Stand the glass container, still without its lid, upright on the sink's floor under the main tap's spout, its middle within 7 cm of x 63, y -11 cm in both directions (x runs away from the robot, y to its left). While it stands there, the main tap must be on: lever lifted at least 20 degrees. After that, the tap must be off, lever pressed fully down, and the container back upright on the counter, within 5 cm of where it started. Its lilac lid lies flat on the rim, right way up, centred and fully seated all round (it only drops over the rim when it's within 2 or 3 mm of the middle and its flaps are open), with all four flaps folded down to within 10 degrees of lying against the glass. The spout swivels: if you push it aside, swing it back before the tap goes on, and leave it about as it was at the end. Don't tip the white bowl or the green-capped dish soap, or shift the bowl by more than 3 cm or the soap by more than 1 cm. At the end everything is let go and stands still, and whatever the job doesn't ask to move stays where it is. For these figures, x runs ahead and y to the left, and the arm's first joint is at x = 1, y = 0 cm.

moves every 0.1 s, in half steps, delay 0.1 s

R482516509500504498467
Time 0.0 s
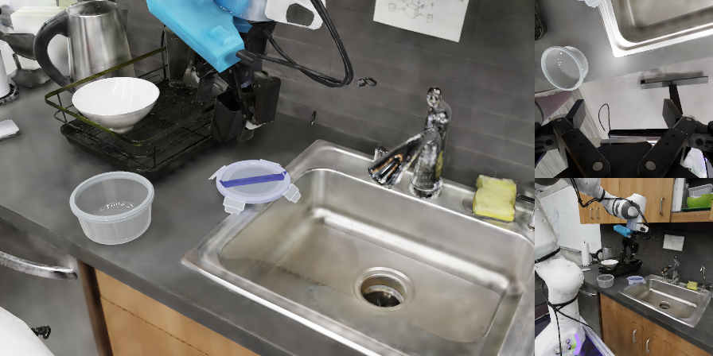C534 R485602427478597511563523426088e434511322

R462530520498508498467
R433554535499514496470
R411572548497518493479
R397582555497522493489
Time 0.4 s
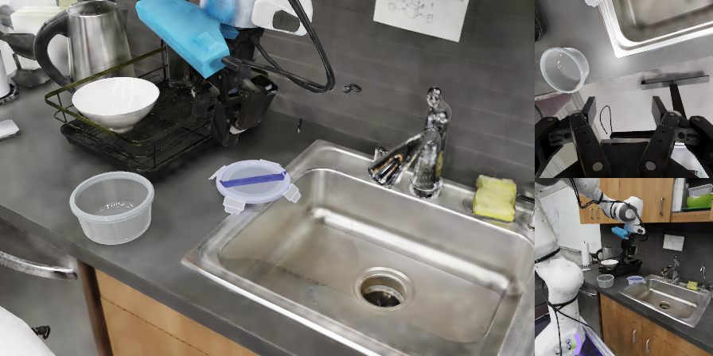C534 R481606429480597510562521424062e433511323

R393586557499524494500
R393586555499526494500
R397584553499526494500
R399584554499526494500
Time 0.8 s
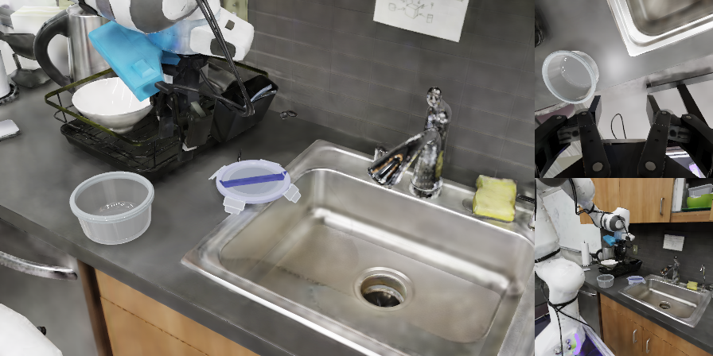C534 R465619438485598510555516418055e432511327

R401584554499526494500
R406590553499526494500
R412596552497524493500
R422604550497524491500
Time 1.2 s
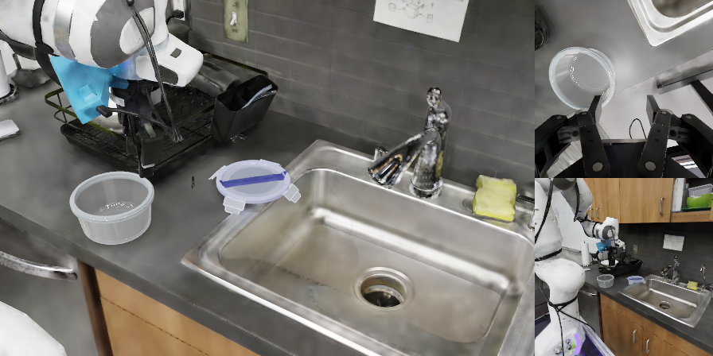C534 R450631445489599511545515412055e433512335

R428612551495524491500
R441608547497522493500
R450600544497520495500
R467566537498514498500
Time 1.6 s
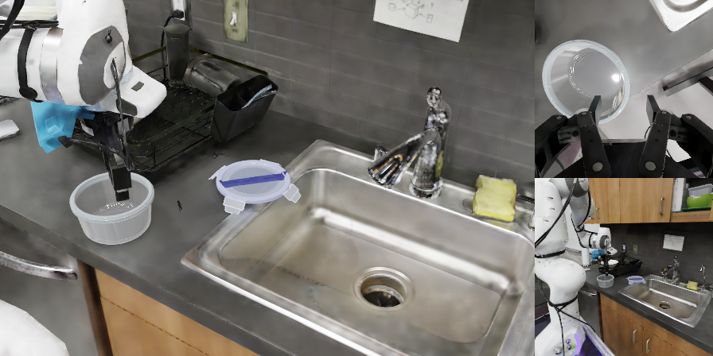C534 R439646450496599510537511408055e437514347

R483536530500510500500
R494510523502506500500
R499498516
R500494512
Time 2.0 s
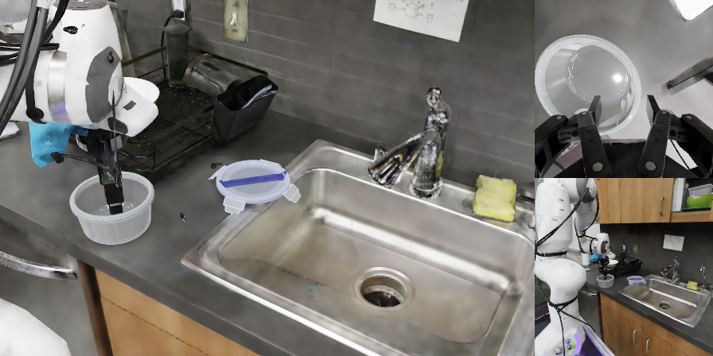C534 R436654453495600509533510406055e440517355

R501494508
R501496506
hold
hold
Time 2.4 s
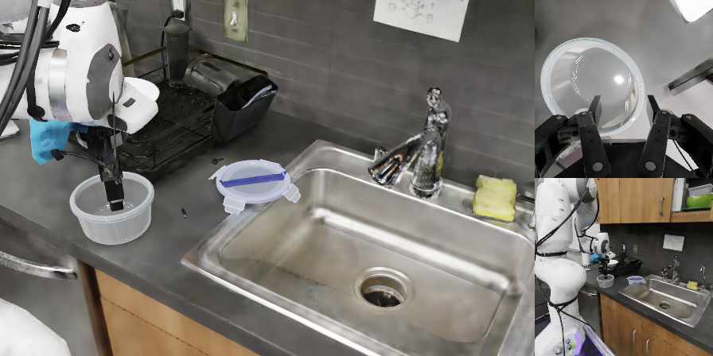C534 R436653454496599510532510406055e440517355

hold
hold
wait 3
R500520498
R500536498
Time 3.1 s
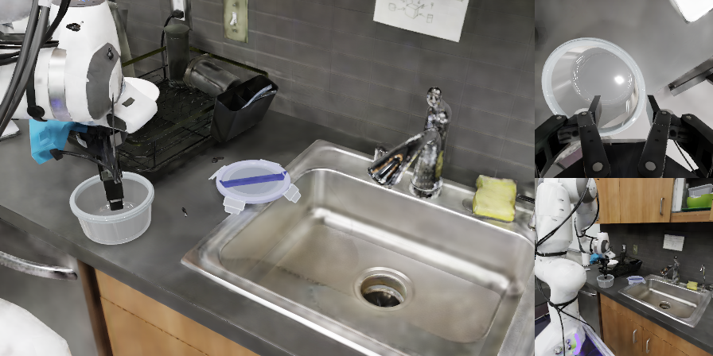C534 R436653455496599510532511406055e441517355

R499548496
R497542495
R497540493
R499532494
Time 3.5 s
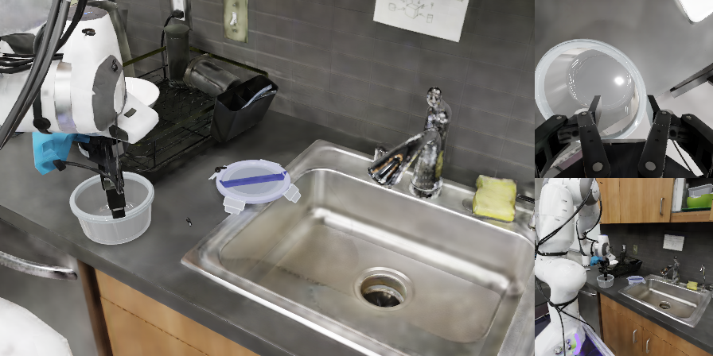C534 R436658455497599510532511406055e442518359

R499528496
R499526494
R499524494
R499524494
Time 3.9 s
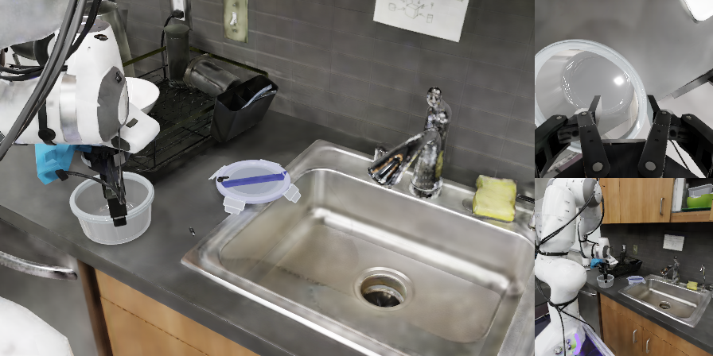C534 R436662455496599510532510406055e443520362

R499522494
R499518494
R499512494
R499508496
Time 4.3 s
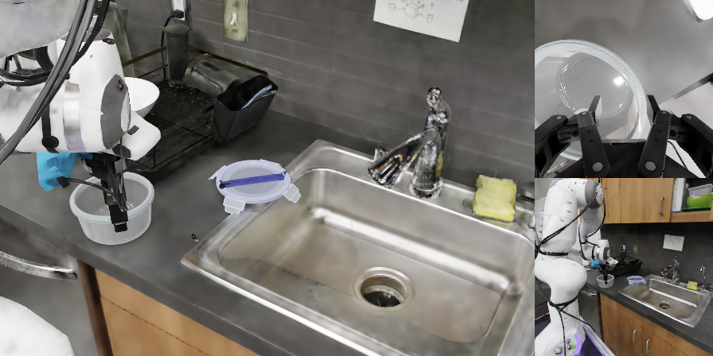C534 R436665454496599510532510406055e444521364

R499504496500500500460
R499502496500500500460
R499502496500500500460
R499502496500500500460
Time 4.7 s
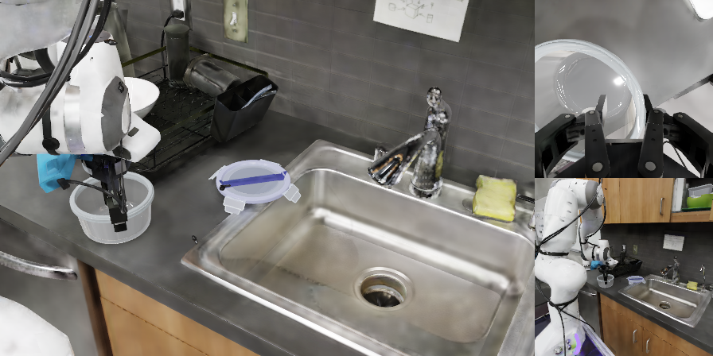C534 R436665454496599510532510406038e444521364

R499502496500500500466
R499500496500500500475
R500500498500500500485
R500500498500500500489
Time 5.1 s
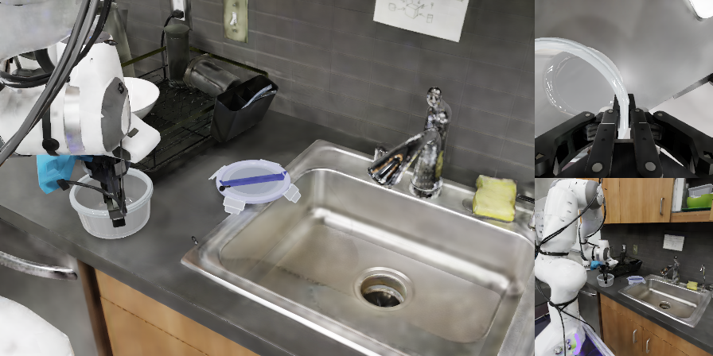C534 R436665454496599510532510406011e444521364

R500500498500500500489
R500500498500500500489
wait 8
R510484479
R521470459
R542462442500498500490
R562456432
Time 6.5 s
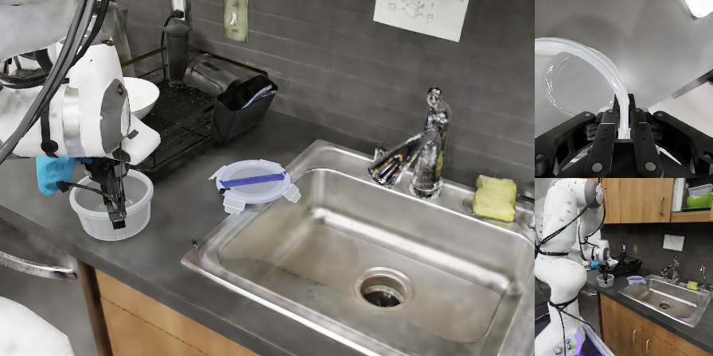C534 R437665452496600509532510406011e444520362

R569452439502494500490
R574448446502492498490
R576448450504492499490
R578450450504492499490
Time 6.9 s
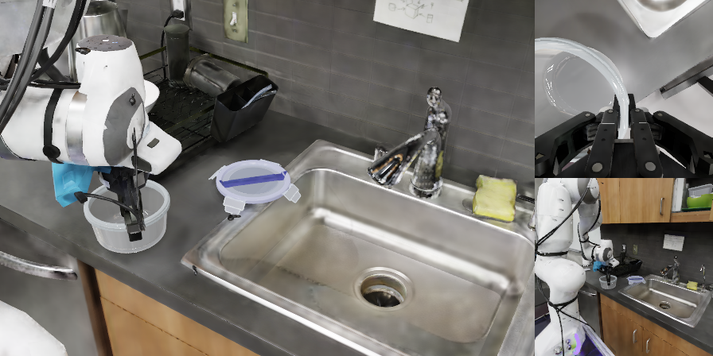C534 R447663442496600508532509406011e443517355

R559456463502494500490
R565458464502492500490
R569462465502492500490
R579462463502492500490
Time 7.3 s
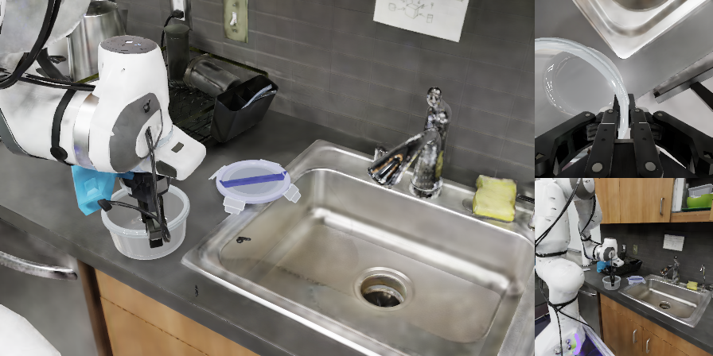C534 R457661435497600509534509407011e442515349

R564464470502494500490
R568466473502494502490
R571466474502492502490
R582468473502492502490
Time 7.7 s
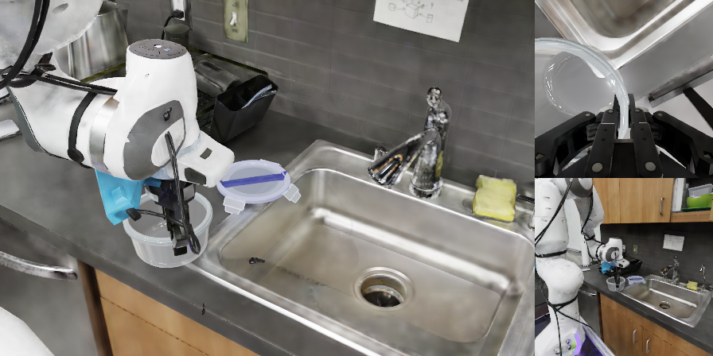C534 R467660430497600509536509407011e442514346

R566468481502494502490
R568470481502494502490
R572470482502492502490
R583470480502492502490
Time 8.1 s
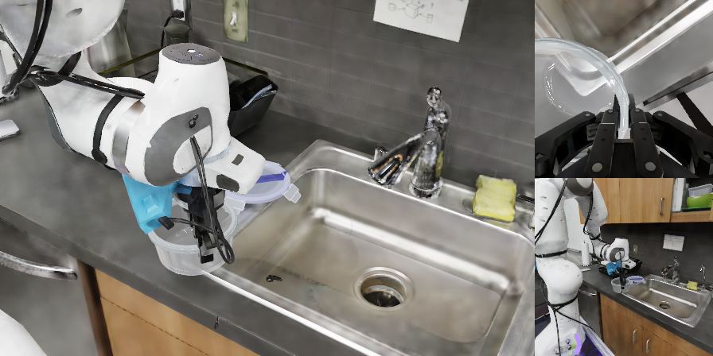C534 R478660425498600509537509408011e444514344

R567470489501494504490
R573470490501494504490
R576470493503492505490
R587472491503492505490
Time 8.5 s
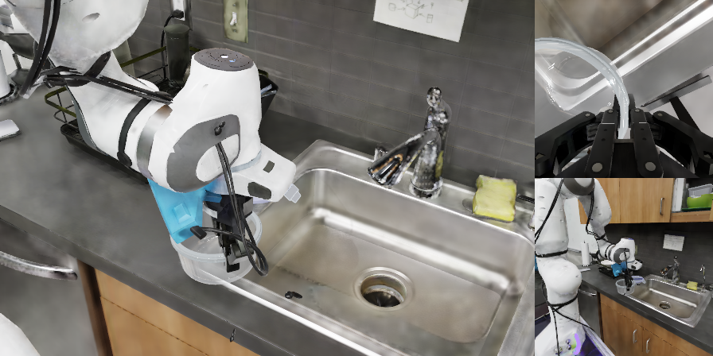C534 R488659420498600508538508408011e446514344

R572476496503492505490
R576478497501492504490
R580482497501492506490
R590482493501492506490
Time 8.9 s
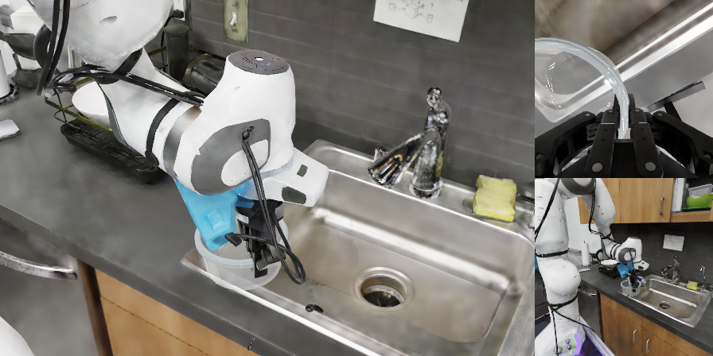C534 R499658416498600508540508409011e448514343

R575484499503494507490
R582484498503492505490
R584484496503492505490
R592484494503492507490
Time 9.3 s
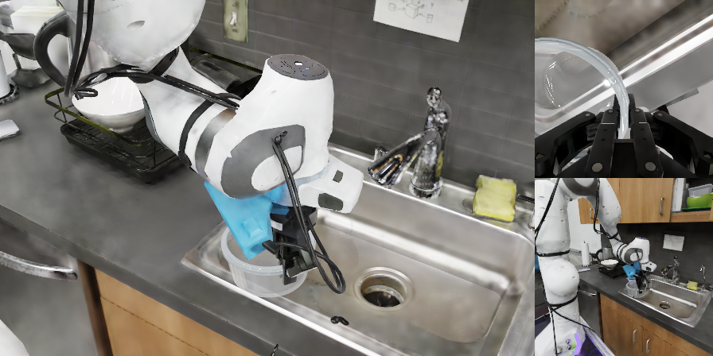C534 R510658412498600508541508409011e452515344

R575484499503492507490
R580484497503492507490
R584486498503492507490
R594484496503492507490
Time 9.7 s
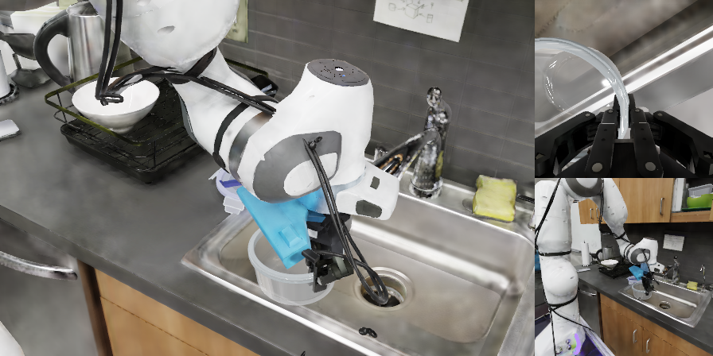C534 R520658409498600508543508410011e456516345

R577484501503494507490
R584488506503494507490
R587490511505492507490
R599492513505492507490
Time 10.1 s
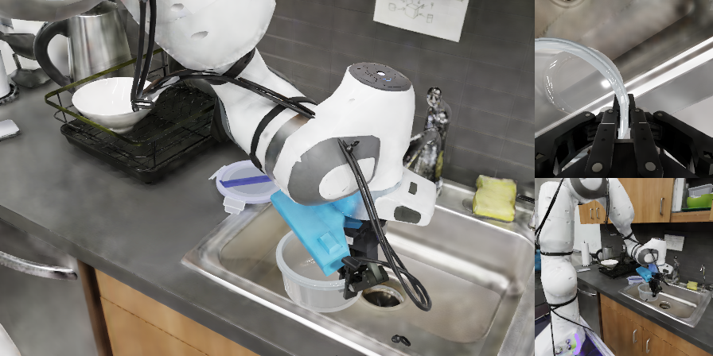C534 R531658406498600507544507411011e461518347

R581492514505492505490
R583498526505492507490
R584504541505492507490
R592506554505490507490
